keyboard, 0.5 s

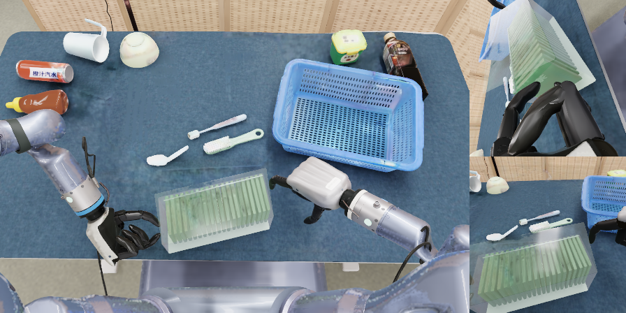R 117 685 248, -50 81 -32, -71 -17 68, 90, tips -37 79 130, -49 152 135, -46 76 90, -56 72 72, -63 75 50. L -164 720 201, 76 48 44, -10 75 -65, 19, tips 21 96 109, 46 114 133, 39 78 82, 46 78 64, 56 80 46. Camera 795, 0 88 47, 100 0 0

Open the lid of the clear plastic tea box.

R> d3 w5 k12 e1 j4 z6 L> x2
